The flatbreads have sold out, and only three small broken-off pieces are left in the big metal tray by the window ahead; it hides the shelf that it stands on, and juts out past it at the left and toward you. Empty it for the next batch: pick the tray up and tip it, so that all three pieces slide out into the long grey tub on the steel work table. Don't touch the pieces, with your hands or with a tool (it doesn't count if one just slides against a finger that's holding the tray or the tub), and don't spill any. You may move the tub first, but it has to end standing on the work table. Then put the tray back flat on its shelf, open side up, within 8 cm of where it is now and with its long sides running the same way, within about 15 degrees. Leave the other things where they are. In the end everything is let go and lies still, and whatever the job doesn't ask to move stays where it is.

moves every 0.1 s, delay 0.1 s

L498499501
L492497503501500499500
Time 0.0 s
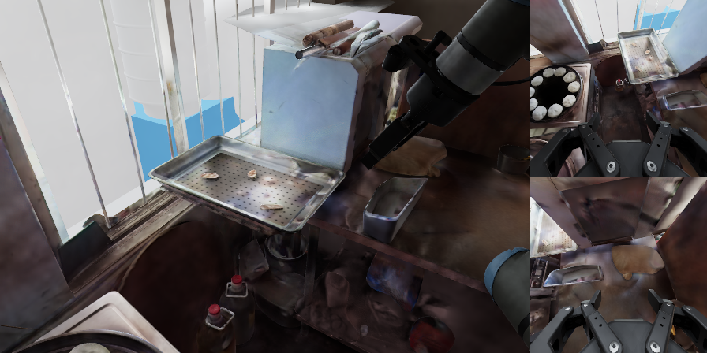C532 R674580522467589531569500573088 L547573383462587532568503574088

L484494507502500497500
L474491511503501495500
L465491516503501493500
L456492520504501492500
L449495525504500491500
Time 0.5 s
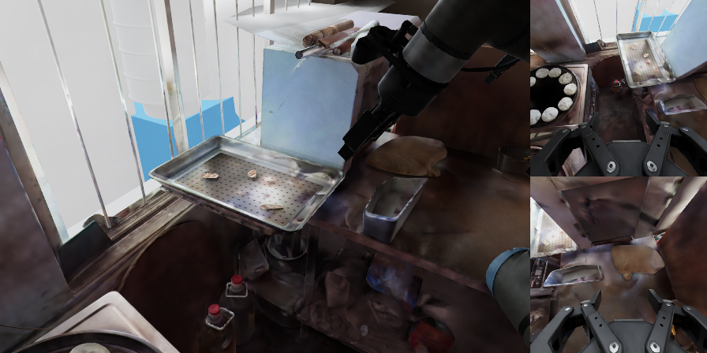C532 R674580522467589531569500573088 L536570388468588536568495573088

L442500529505501490500
L435507534504501488500
L431515539504501487500
L428525545504500487500
L428535550504500487500
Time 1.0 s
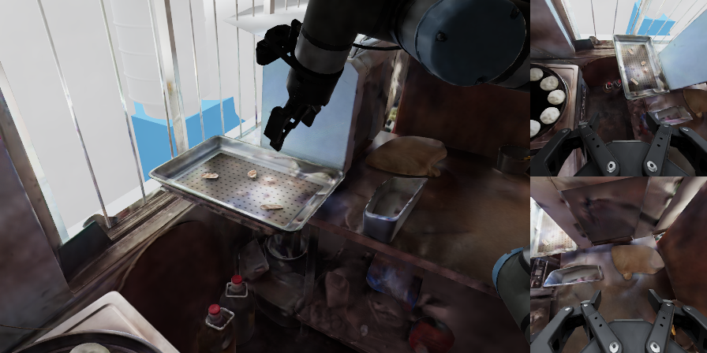C532 R674580522467589531569500573088 L508573403484590542566479572088

L429546555503500486500
L434556558503500485500
L439566560502500485500
L447573560502500486500
L454578560501500486500
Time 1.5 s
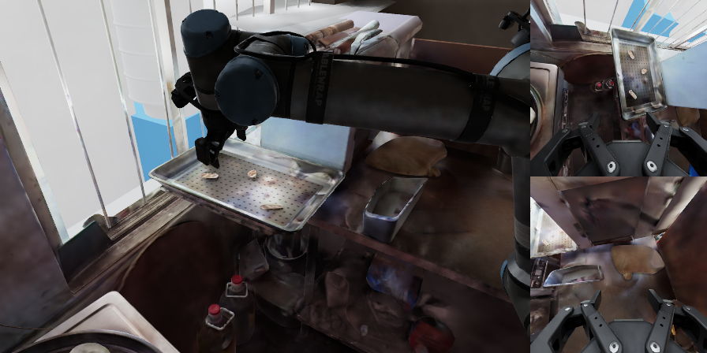C532 R674580522467589531569500573088 L477596428504589546559461570088

L464582558501500487500
L472582555500500487500
L480580550499500489500
L486574544499499490500
L492566537499499492500
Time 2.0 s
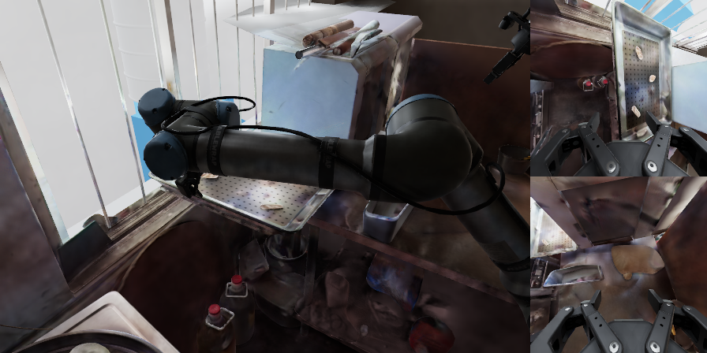C532 R674580522467589531569500573088 L463633453521586546550450570088

L497555530500499493500
L499541522500500495500
L500525513500500496500
L500511506
L500503502
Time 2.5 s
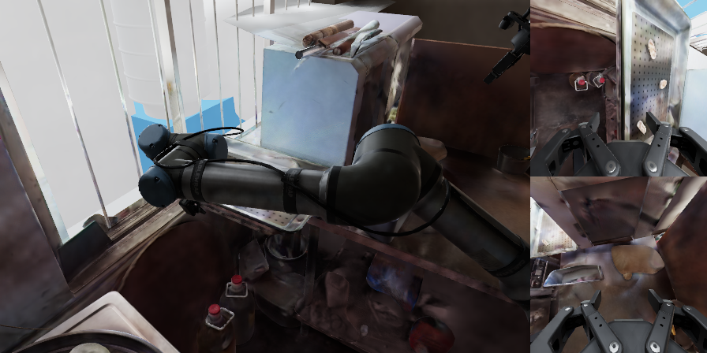C532 R674580522467589531569500573088 L462653464529584545545446571088

hold
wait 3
L501516513
L504544536500501500500
L506555545
L504536530
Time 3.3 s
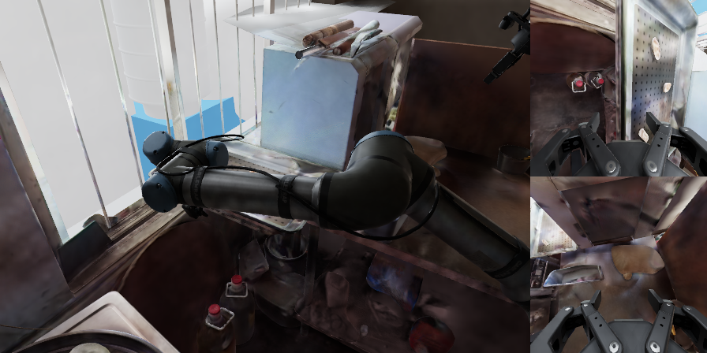C532 R674580522467589531569500573088 L462662471529584545545446571088

L501510509
hold
hold
hold
L500500500500500500460
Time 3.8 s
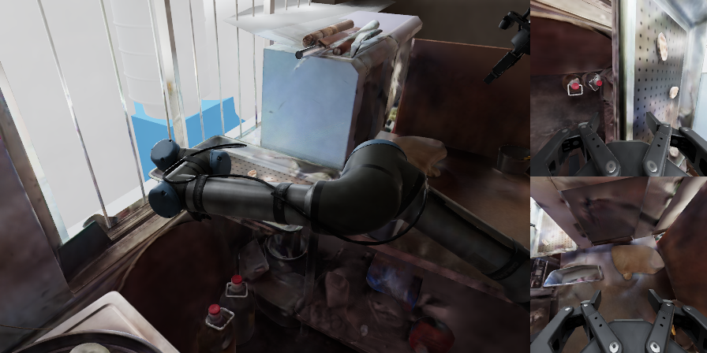C532 R674580522467589531569500573088 L463668476529584545546446571088

L500500500500500500460
L500500500500500500460
L500500500500500500460
L500500500500500500460
L500500500500500500460
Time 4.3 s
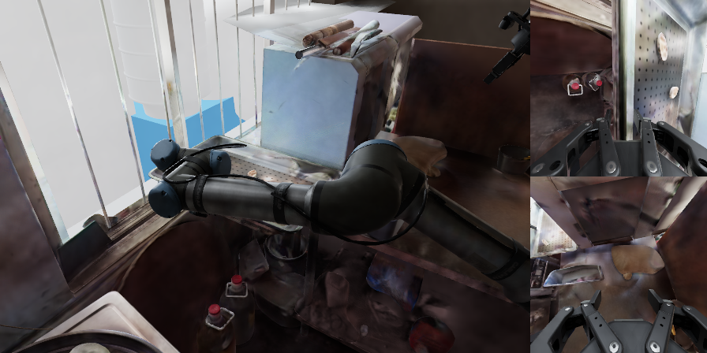C532 R674580522467589531569500573088 L463668476529584545546446571041

L500500500500500500464
L500500500500500500479
L500500500500500500488
L500500500500500500488
L500500500500500500488
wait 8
L500492495
L499485490
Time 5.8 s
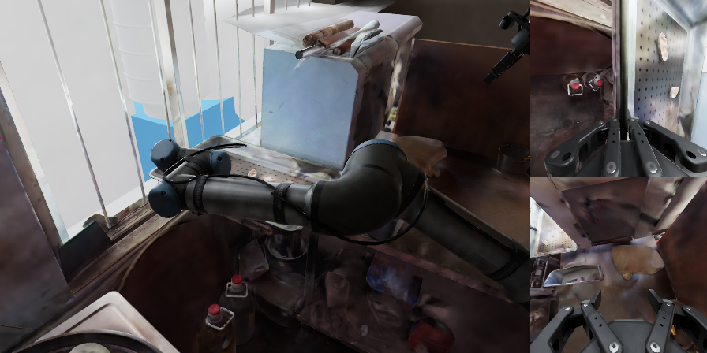C532 R674580522467589531569500573088 L463668476530584545546446571012

L499475482
L497469479500501501490
L498466473501502500486
L498465470501502499485
L498463465501503498483
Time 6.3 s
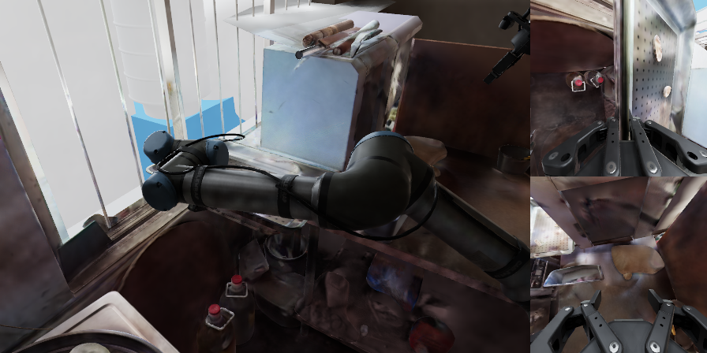C532 R674580522467589531569500573088 L463658467531584545546446570017

L500463464501504497482
L500464461501506498481
L501464459501507499480
L502466458501509501479
L504467457501510502478
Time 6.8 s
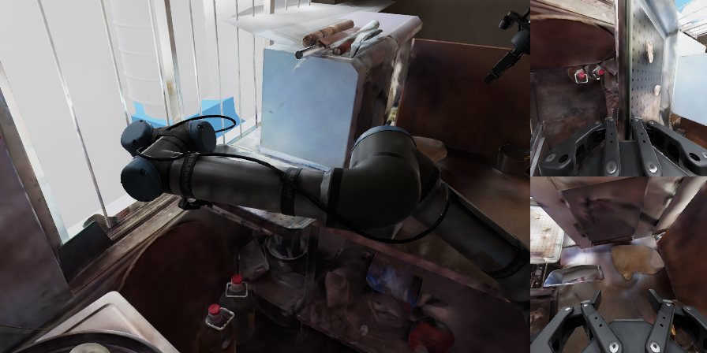C532 R674580522467589531569500573088 L464643450538582543550443565023

L505469458500512504477
L506470457500513505476
L507472458499515505475
L508471459499516506475
L508473461498517507475
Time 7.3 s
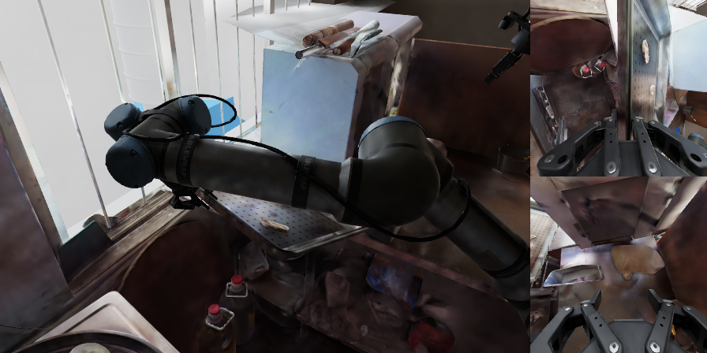C532 R674580522467589531569500573088 L466630431541584534565446554025

L509473461498517508490
L509475462496518507490
L510475462496518506490
L510476464495519505490
L511475466495518504490
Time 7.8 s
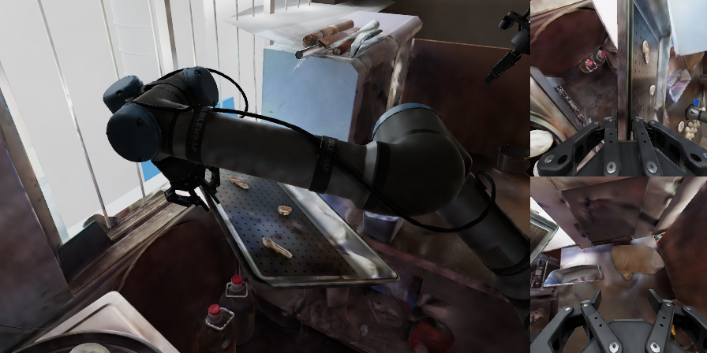C532 R674580522467589531569500573088 L470620413540590519583456535025

L512476468493519503490
L512475471492518503490
L513475473491518502490
L513475476490518501490
L513474479489518501490
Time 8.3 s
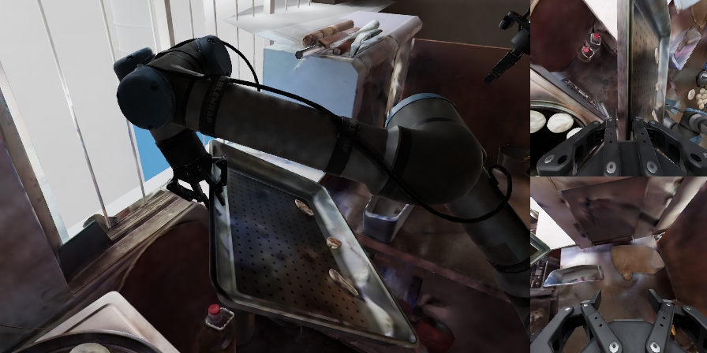C532 R674580522467589531569500573088 L475610400539592496591462514025

L513475482489517501490
L515476486488516502490
L516476489488516502490
L518477494488517503490
L518478496489516504490
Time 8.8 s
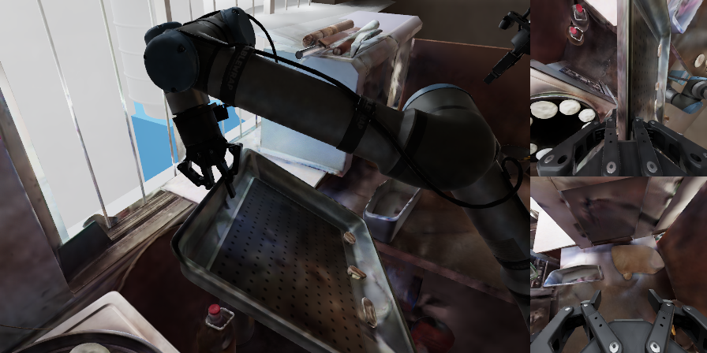C532 R674580522467589531569500573088 L482600393532590470594465496025

L520479501490516506490
L521479503492515508490
L524479508494515509490
L525478510496515510490
L526477514499514511490
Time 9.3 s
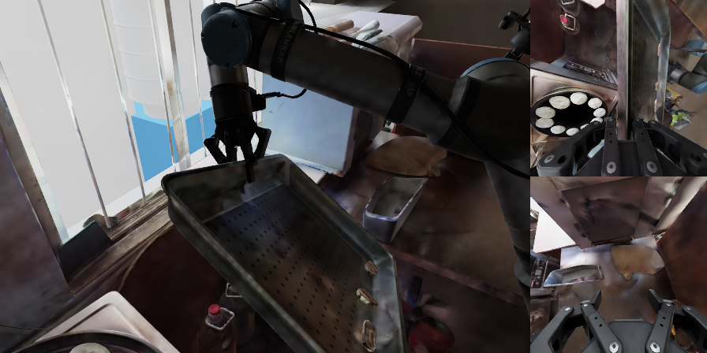C532 R674580522467589531569500573088 L491591394513587453594473477025

L527476515501514511490
L528475518504513511490
L529474520505513511490
L530473524508512511490
L531473526509511510490
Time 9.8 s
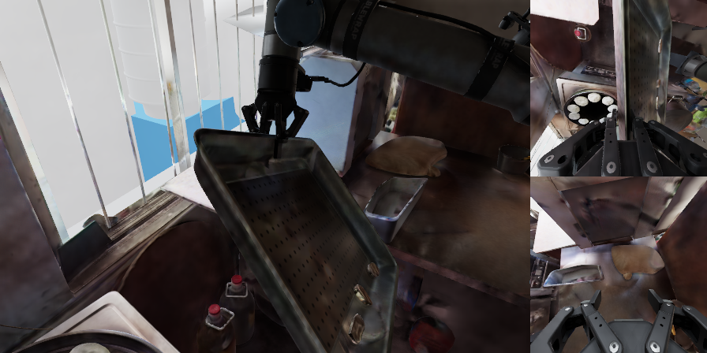C532 R674580522467589531569500573088 L504581403488589457590491457025

L531472529511510508490
L530471530513510507490
L529470532515509506490
L528470533516508506490
L526471535517507505490
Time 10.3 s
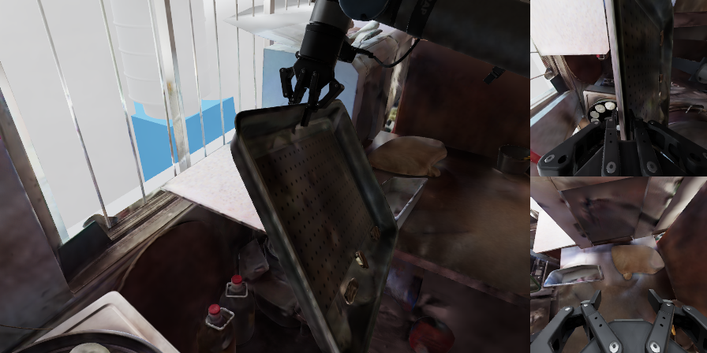C532 R674580522467589531569500573088 L518569417473594479582511444024

L524472535518506505490
L520473534519505506490
L518474533519503507490
L514476531518502508478
L511478530517501508481
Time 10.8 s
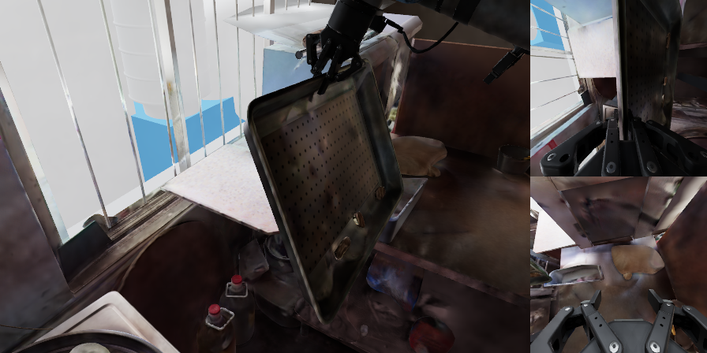C532 R674580522467589531569500573088 L527557433464593509575535444018

L508481526516501508483
L506483524515500508485
L504486518511500508486
L502488514509499507487
L501493507505500504488
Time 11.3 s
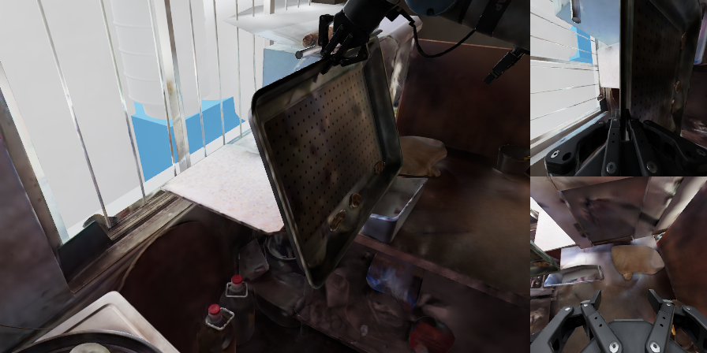C532 R674580522467589531569500573088 L530550444453584529570555454012

L501495502
L501497499
L500498499
L500498499
L499498499
L500498499
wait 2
